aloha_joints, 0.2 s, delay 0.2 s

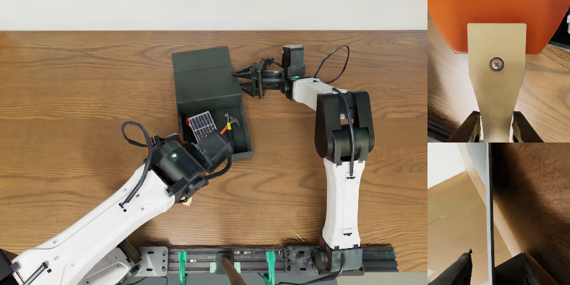R joints 6 146 99 3 -65 70, 536 -43 44, 20 93 -30, -45 -18 -88, 37. L joints -47 79 65 -74 -13 -68, 187 114 158, 18 16 -97, 39 -92 -8, 20. Camera 64 34 789, 33 0 -94, 0 -100 0
[-0.817, 1.384, 1.132, -1.290, -0.235, -1.191, 0.22, 0.110, 2.550, 1.725, 0.056, -1.137, 1.220, 0.40]

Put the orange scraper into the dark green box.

[-0.701, 1.488, 1.247, -1.221, -0.137, -0.654, 0.00, 0.110, 2.550, 1.725, 0.055, -1.137, 1.220, 0.39]
